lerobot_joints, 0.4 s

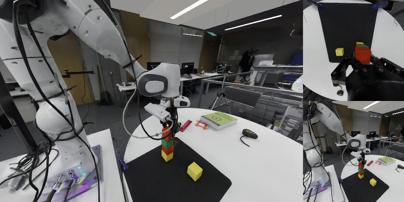R joints 13 -5 -34 -143 -5 139 -23, 433 -170 194, 0 -2 -100, -10 100 -2, 51. Camera 174 -492 540, 42 83 -37, 88 -46 -3
{"j1.pos": 12.6, "j2.pos": -5.3, "j3.pos": -33.8, "j4.pos": -143.1, "j5.pos": -5.0, "j6.pos": 139.4, "j7.pos": -23.4, "grip.pos": 59}

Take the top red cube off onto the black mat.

{"j1.pos": 5.6, "j2.pos": -18.4, "j3.pos": -35.3, "j4.pos": -152.6, "j5.pos": -14.7, "j6.pos": 136.8, "j7.pos": -22.5, "grip.pos": 12}
